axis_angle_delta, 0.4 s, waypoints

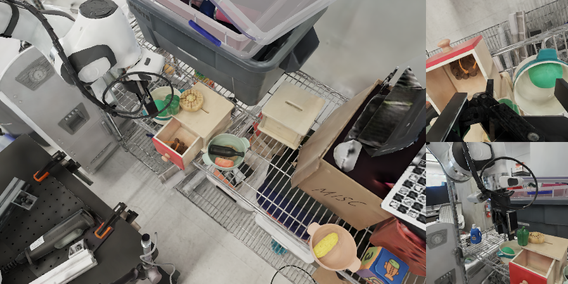R 619 11 155, 6 -6 -100, 33 94 -4, 72. Camera 365 -455 891, 34 30 -89, 64 -77 -1

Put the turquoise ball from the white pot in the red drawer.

position: 4.7 4.9 -5.9; rotation: -0.27 -0.18 -0.94 15.2
